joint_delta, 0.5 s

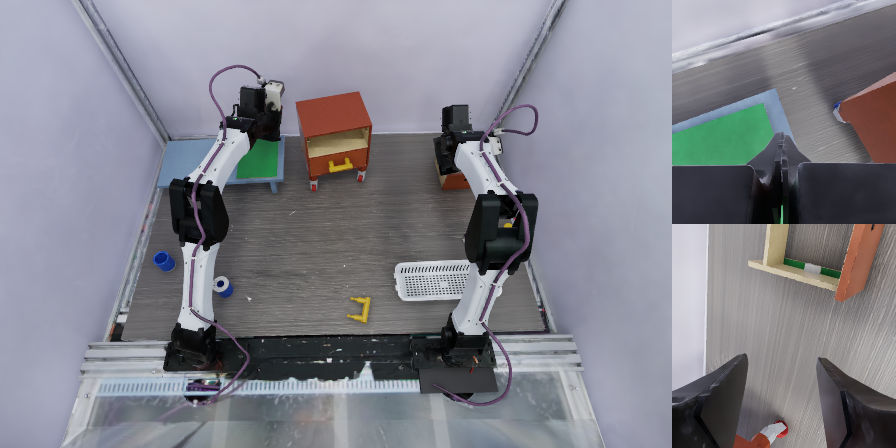R joints -1 111 95 -37 21 78, 507 -331 153, 55 -36 -75, -83 -20 -51, 47. L joints -13 137 128 -28 3 3, 621 155 152, 77 -23 -60, -29 -96 0, 0. Camera -164 -24 929, 51 0 -86, -1 -100 -1

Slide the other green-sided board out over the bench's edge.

R465669739259651513501
